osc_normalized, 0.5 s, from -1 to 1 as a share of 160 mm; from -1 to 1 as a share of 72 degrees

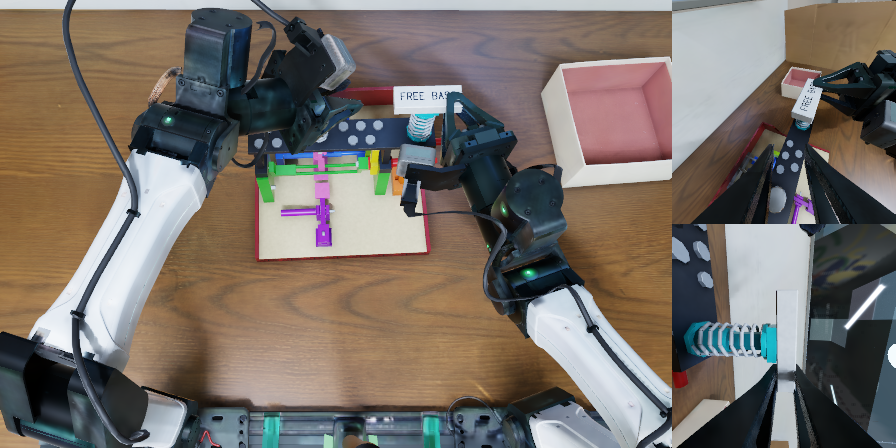R 388 -123 288, 96 27 -3, 2 3 100, 16. L 390 11 305, 39 -81 -44, -90 -43 0, 31. Camera 24 27 900, 32 0 -95, 0 -100 0

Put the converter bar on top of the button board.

[-0.012, -0.005, -0.004, 0.003, -0.004, 0.007, 0.27, 0.000, 0.000, 0.000, 0.000, 0.000, 0.000, 0.32]
